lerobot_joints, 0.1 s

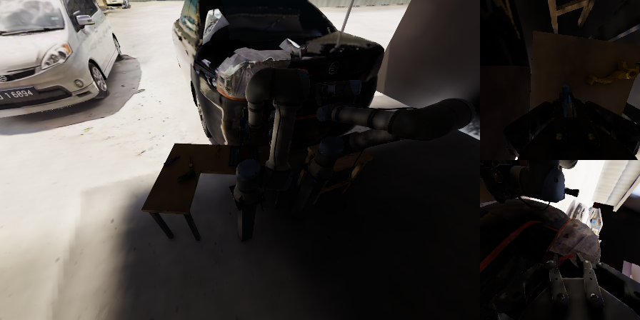R joints -86 -52 -149 0 118 -121, 362 -235 968, 79 52 -32, 6 45 89, 42. L joints -118 -111 -130 -28 88 76, 324 -84 555, -1 -3 -100, -96 27 0, 16. Camera -509 482 1448, 66 -24 -71, -35 -94 0
{"right_j1.pos": -86.0, "right_j2.pos": -51.9, "right_j3.pos": -149.2, "right_j4.pos": -0.2, "right_j5.pos": 117.7, "right_j6.pos": -121.3, "right_grip.pos": 48, "left_j1.pos": -118.3, "left_j2.pos": -111.3, "left_j3.pos": -130.0, "left_j4.pos": -28.1, "left_j5.pos": 87.9, "left_j6.pos": 76.4, "left_grip.pos": 18}

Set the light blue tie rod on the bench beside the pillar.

{"right_j1.pos": -86.0, "right_j2.pos": -51.9, "right_j3.pos": -149.2, "right_j4.pos": -0.2, "right_j5.pos": 117.7, "right_j6.pos": -121.3, "right_grip.pos": 48, "left_j1.pos": -118.4, "left_j2.pos": -111.8, "left_j3.pos": -130.2, "left_j4.pos": -27.8, "left_j5.pos": 87.8, "left_j6.pos": 76.6, "left_grip.pos": 0}
